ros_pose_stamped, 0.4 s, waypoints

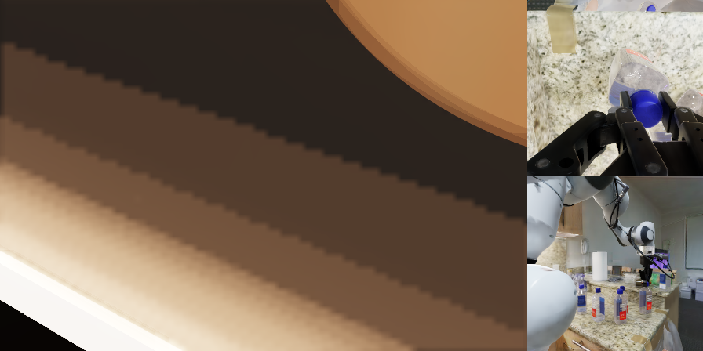R 640 21 196, 1 2 -100, -100 0 -1, 31. Camera -23 871 741, 40 -67 -63, -86 -51 0
pose: {position: {x: 0.6404, y: 0.0206, z: 0.1955}, orientation: {x: -0.708, y: 0.706, z: 0.002, w: 0.009}}
gripper: {position: 0.0309}

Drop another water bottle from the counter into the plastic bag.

pose: {position: {x: 0.6527, y: -0.0932, z: 0.2105}, orientation: {x: -0.707, y: 0.707, z: 0.002, w: -0.001}}
gripper: {position: 0.0000}
